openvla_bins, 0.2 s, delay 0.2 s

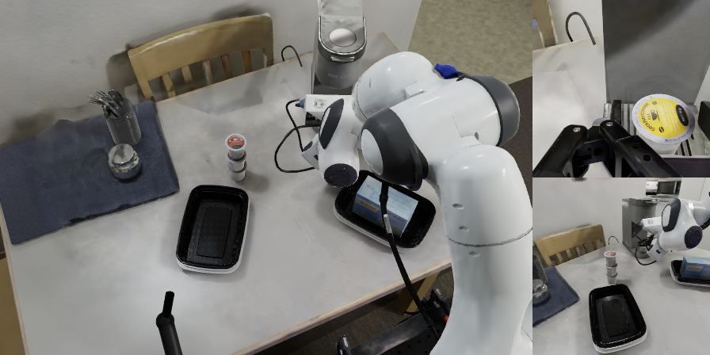R 171 -186 1420, 5 -54 84, 100 3 -3, 66. Camera 1159, 0 -56 -83

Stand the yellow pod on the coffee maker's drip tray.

127 132 116 128 128 128 192
